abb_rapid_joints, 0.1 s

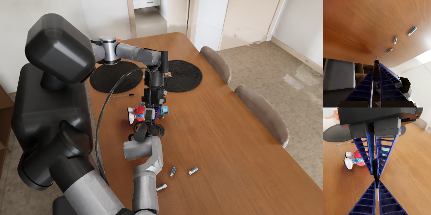R joints -38 -63 51 -135 -46 36 -75, 324 12 179, 36 78 -51, 91 -42 0, 9. L joints -68 54 -49 -95 108 79 -3, 333 32 198, -21 -51 -83, 69 -68 25, 15. Camera 147 -581 931, 24 65 -72, 93 -36 -1
T_ROB_R: MoveAbsJ [-38.3,-62.9,50.7,-135.4,-46.0,35.7,-75.3], vmax, fine, tool0;
T_ROB_R: g_MoveTo 8.7;
T_ROB_L: MoveAbsJ [-67.7,53.8,-49.0,-95.3,107.7,79.2,-3.2], vmax, fine, tool0;
T_ROB_L: g_MoveTo 15.1;

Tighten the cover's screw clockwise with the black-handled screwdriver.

T_ROB_R: g_MoveTo 48.1;
T_ROB_L: g_MoveTo 0.0;
